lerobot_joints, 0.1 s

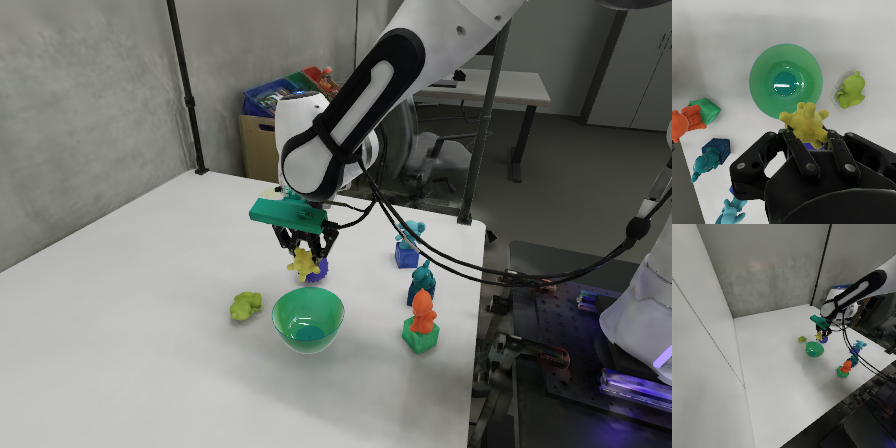R joints 20 37 -18 -110 20 143 81, 622 27 162, 0 2 -100, 100 -2 0, 39. Camera 355 572 641, 29 -79 -53, -94 -35 0
{"j1.pos": 20.3, "j2.pos": 36.7, "j3.pos": -18.4, "j4.pos": -110.1, "j5.pos": 20.1, "j6.pos": 143.3, "j7.pos": 81.0, "grip.pos": 44}

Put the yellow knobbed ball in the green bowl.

{"j1.pos": 24.0, "j2.pos": 34.9, "j3.pos": -18.4, "j4.pos": -115.1, "j5.pos": 19.0, "j6.pos": 146.7, "j7.pos": 84.1, "grip.pos": 1}
